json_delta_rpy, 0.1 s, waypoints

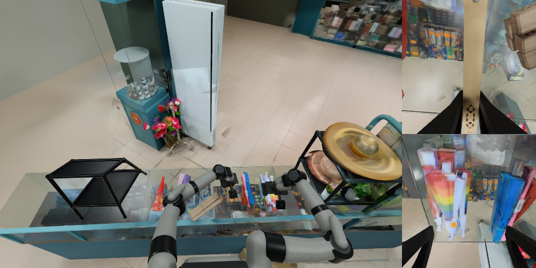R 398 -366 156, 18 0 -98, 0 100 0, 81. L 488 -134 89, 13 3 -99, -15 99 1, 16. Camera -74 32 1166, 68 -2 -73, -4 -100 -1

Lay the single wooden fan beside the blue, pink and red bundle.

{"right": {"position": {"x": -1.5, "y": -1.8, "z": -1.0}, "rotation": {"roll": -0.4, "pitch": 0.2, "yaw": -0.3}}, "left": {"position": {"x": -7.7, "y": -25.8, "z": -42.7}, "rotation": {"roll": -0.3, "pitch": 0.1, "yaw": -8.8}, "grip": 0.00}}
